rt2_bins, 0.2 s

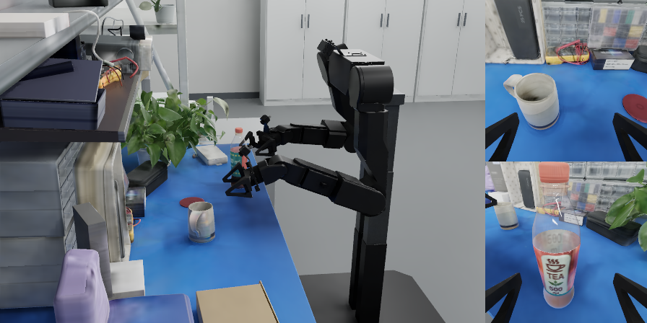R 334 -150 135, 85 50 -18, 51 -86 2, 99. L 448 227 146, 94 0 -34, 1 -100 2, 99. Camera 571 1783 795, -10 -93 -34, -99 11 0

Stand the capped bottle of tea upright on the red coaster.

0 146 145 122 128 128 129 2 128 128 128 128 128 128 2
